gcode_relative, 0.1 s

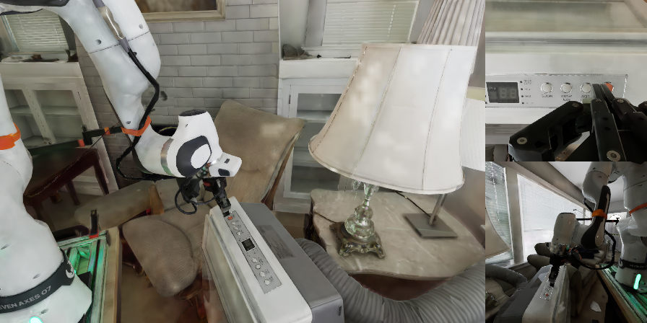R 444 120 304, 19 0 -98, 1 100 0, 0. Camera 260 -464 804, 35 82 -46, 91 -40 -2

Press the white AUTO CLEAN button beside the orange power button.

G4 P0
